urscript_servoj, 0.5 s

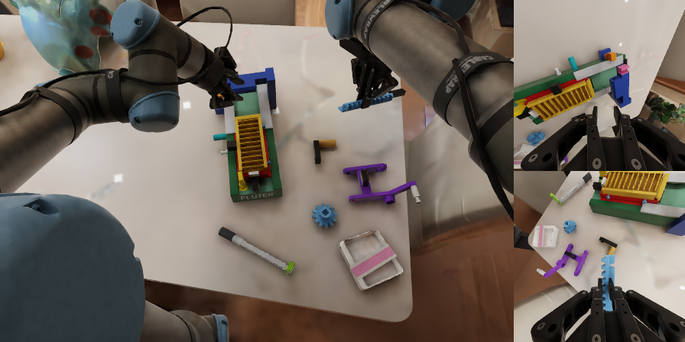R joints -66 -124 -71 -91 101 -103, 616 -112 137, -34 9 -94, 78 58 -22, 14. L joints -76 -95 -117 -41 64 -79, 584 186 184, 38 -34 -86, 92 4 39, 35. Camera 84 12 758, 45 15 -88, 16 -98 -8
servoj([-1.1435, -2.1634, -1.2423, -1.5936, 1.7638, -1.7949]) # right
rq_move(213) # right
servoj([-1.3336, -1.6622, -2.0345, -0.7078, 1.1256, -1.3727]) # left
rq_move(152) # left

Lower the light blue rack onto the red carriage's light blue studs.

servoj([-1.1312, -2.1933, -1.1846, -1.6554, 1.8218, -1.7086]) # right
rq_move(255) # right
servoj([-1.4204, -1.6273, -2.1002, -0.5878, 1.2058, -1.4196]) # left
rq_move(151) # left
